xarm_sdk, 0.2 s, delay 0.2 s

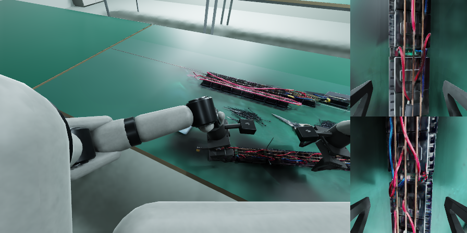R 372 -375 36, 1 24 -97, 100 -9 -1, 90. L 401 -103 37, -3 -41 -91, -100 8 0, 87. Base. Camera 63 58 535, 70 1 -71, 0 -100 -1
right.set_servo_cartesian([371.9, -375.2, 36.4, -179.3, -14.1, 84.6])
right.set_gripper_position(846)
left.set_servo_cartesian([401.3, -103.5, 37.2, -179.9, -24.5, -94.6])
left.set_gripper_position(819)
base.move(0.0, 0.0, 0.0)

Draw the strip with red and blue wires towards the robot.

right.set_servo_cartesian([370.1, -372.4, 22.9, -178.8, -14.3, 84.5])
right.set_gripper_position(850)
left.set_servo_cartesian([400.2, -102.5, 23.6, -180.4, -24.3, -94.3])
left.set_gripper_position(829)
